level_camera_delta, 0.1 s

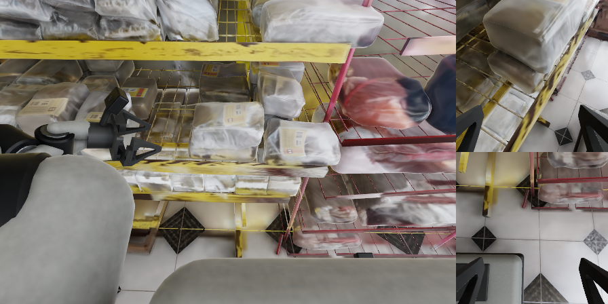R 343 721 172, 0 79 62, 100 0 0, 89. L -189 377 404, 78 45 43, 48 0 -88, 88. Base. Camera 505, 0 73 69, 100 0 0

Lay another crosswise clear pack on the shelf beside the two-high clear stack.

R500500500 L518505520499517500502 B500500500
